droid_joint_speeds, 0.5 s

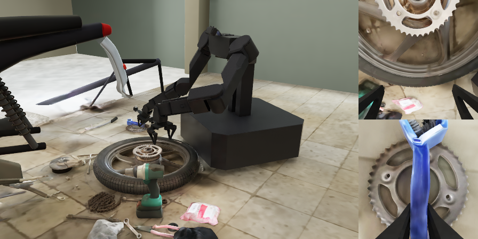R joints -24 22 -18 -26 -24 -13 28, 390 -561 33, 30 -36 -88, -77 -63 0, 22. L joints 53 -33 -76 73 53 -29 -73, 453 188 226, 0 2 -100, -94 -34 -1, 99. Camera 917 1678 908, -33 -88 -34, -94 35 0

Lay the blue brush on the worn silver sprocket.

[-0.09, 0.02, 0.01, 0.24, 0.00, 0.06, -0.13, 1.00, 0.00, 0.00, 0.00, 0.00, 0.00, 0.00, 0.00, 0.00]
